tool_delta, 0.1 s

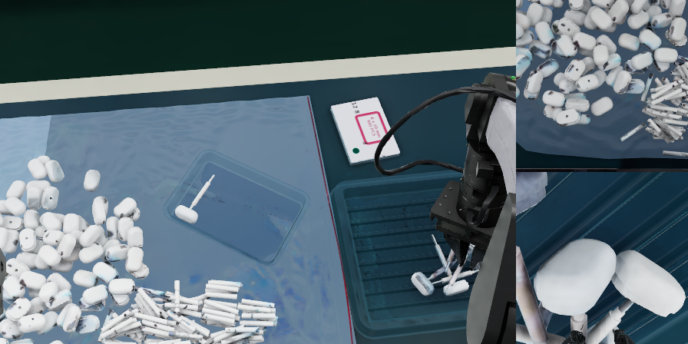R 270 764 323, 6 96 -28, 83 -21 -52, 13. L -260 493 196, -4 90 44, 100 0 9, 94. Camera 805, 0 86 51, 100 0 0

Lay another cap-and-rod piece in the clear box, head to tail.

R502494510502498500499 L500500500
